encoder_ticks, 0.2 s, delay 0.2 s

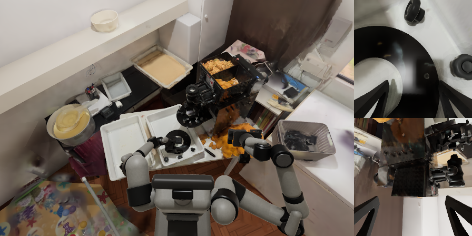R joints 49 77 126 -137 16 -68 -81, 279 -258 561, 77 -3 -63, 2 100 -2, 89. L joints -20 22 -42 -62 -16 -4 -52, 432 48 30, -2 -59 -81, -100 6 -2, 67. Camera -146 0 1324, 54 4 -84, 3 -100 -2
2603,2925,3480,492,2227,1274,1129,89,1825,2299,1566,1341,1870,1997,1459,67

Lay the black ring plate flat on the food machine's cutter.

2603,2925,3480,492,2227,1274,1129,89,1864,2259,1695,1464,1883,1802,1383,68
